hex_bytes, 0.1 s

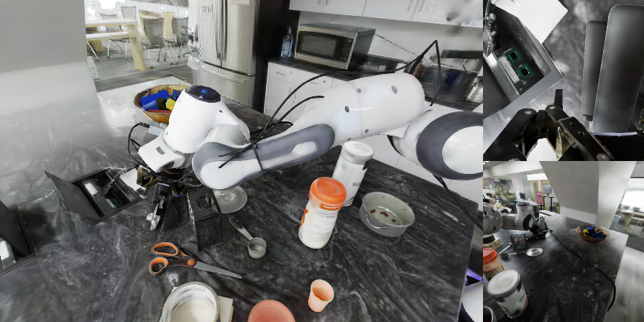R -214 476 481, -43 90 8, 90 42 13, 66. Camera 501, 2 59 81, 100 -4 0

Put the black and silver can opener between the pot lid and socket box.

8457EC745800800800478
